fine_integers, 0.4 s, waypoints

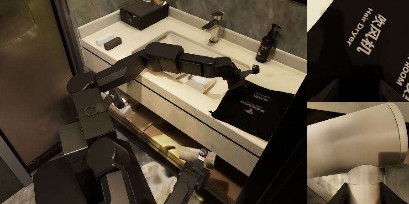R 442 -312 -161, 60 40 -69, 57 -82 2, 35. L 741 -139 15, 56 -30 -78, -48 -88 0, 46. Base. Camera 62 -705 760, 28 64 -71, 92 -40 0
44206,-31178,-16066,-25824,-8144,-11122,3452,74055,-13924,1522,27298,-6977,9712,4589,0,0,0

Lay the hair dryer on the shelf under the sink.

43112,-30398,-20750,-25364,-8299,-11248,0,73971,-13944,1035,27387,-7047,9497,4648,-8,-4,3
